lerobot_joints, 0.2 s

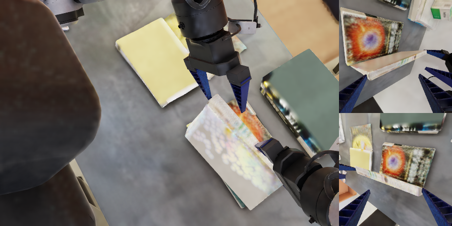R joints -41 -46 14 -94 -81 93 -69, 394 -155 181, 7 54 -84, 20 -83 -52, 103. L joints -43 29 -17 -91 76 87 41, 384 3 182, -1 -69 -72, 21 -70 68, 103. Camera 142 -196 975, 16 28 -95, 87 -50 0
{"right_j1.pos": -41.0, "right_j2.pos": -46.1, "right_j3.pos": 13.7, "right_j4.pos": -93.6, "right_j5.pos": -81.1, "right_j6.pos": 92.7, "right_j7.pos": -69.4, "right_grip.pos": 100, "left_j1.pos": -43.0, "left_j2.pos": 28.7, "left_j3.pos": -17.0, "left_j4.pos": -90.6, "left_j5.pos": 76.4, "left_j6.pos": 87.2, "left_j7.pos": 41.1, "left_grip.pos": 100}

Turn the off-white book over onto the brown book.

{"right_j1.pos": -47.1, "right_j2.pos": -42.5, "right_j3.pos": 16.5, "right_j4.pos": -82.1, "right_j5.pos": -80.0, "right_j6.pos": 91.0, "right_j7.pos": -74.8, "right_grip.pos": 100, "left_j1.pos": -46.8, "left_j2.pos": 27.0, "left_j3.pos": -16.9, "left_j4.pos": -81.5, "left_j5.pos": 75.9, "left_j6.pos": 84.7, "left_j7.pos": 47.8, "left_grip.pos": 100}
